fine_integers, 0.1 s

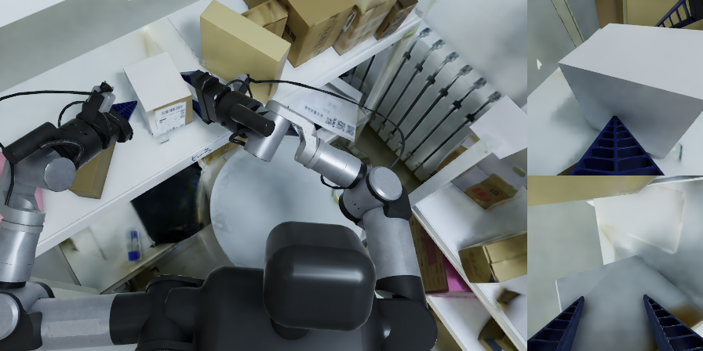R 531 273 603, 59 73 -33, -35 -14 -93, 71. L 471 386 611, 83 -39 -40, -49 -85 -19, 0. Camera 6 57 1416, 35 1 -94, 6 -100 2
53102,27317,60330,-17455,8144,-3322,7103,47121,38614,61064,23994,-8057,16402,0

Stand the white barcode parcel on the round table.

52322,27991,60523,-17496,8023,-3181,6980,47128,38009,61166,23946,-8172,16340,0
